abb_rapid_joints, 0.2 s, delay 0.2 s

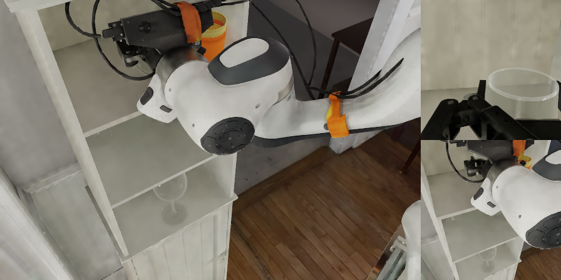R joints 56 -15 -29 -116 -103 127 -75, 658 126 604, 92 -38 -8, -39 -92 0, 75. Camera 146 513 981, 45 -50 -74, -74 -67 0
MoveAbsJ [56.1,-15.1,-29.2,-116.4,-103.2,127.5,-74.7], vmax, fine, tool0;
g_MoveTo 75.3;

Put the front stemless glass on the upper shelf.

MoveAbsJ [53.5,-1.1,-34.5,-105.3,-103.4,136.3,-69.5], vmax, fine, tool0;
g_MoveTo 34.8;
